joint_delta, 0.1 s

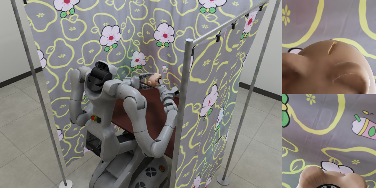R joints -89 -30 9 -129 111 -38 -3, 496 -43 284, 66 75 6, 30 -19 -93, 1. L joints 103 -10 2 -149 -112 28 42, 469 11 275, 84 -54 -8, 18 15 97, 101. Camera -807 -933 1236, 63 53 -56, 64 -77 0

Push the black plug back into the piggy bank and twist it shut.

R501498506449633541323499 L500500500500500500501461
